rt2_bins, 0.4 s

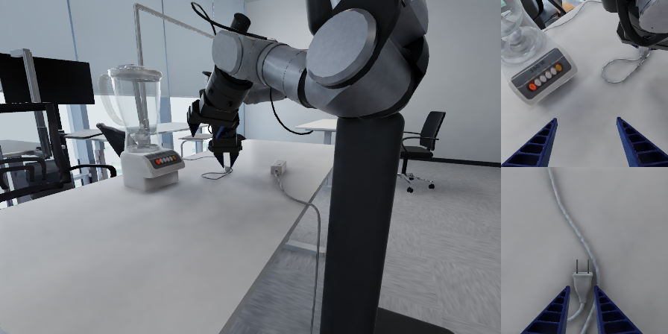R 435 -140 26, 25 -46 -85, -88 -47 0, 28. L 346 109 178, 68 -42 -61, -62 -77 -16, 66. Camera -87 684 265, 44 -86 -25, -89 -45 0

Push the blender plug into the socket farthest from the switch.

0 129 127 122 127 127 128 187 128 128 128 128 128 128 93
